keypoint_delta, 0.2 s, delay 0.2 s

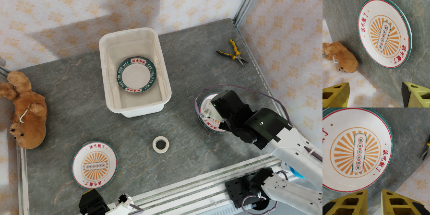R 248 609 179, 19 85 49, 23 -52 82, 14. L -199 599 -104, -42 69 60, 25 72 -65, 56. Camera 753, 0 95 30, 100 0 0

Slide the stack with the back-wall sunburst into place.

R517487593468513461456531457 L500500500501503497499497503
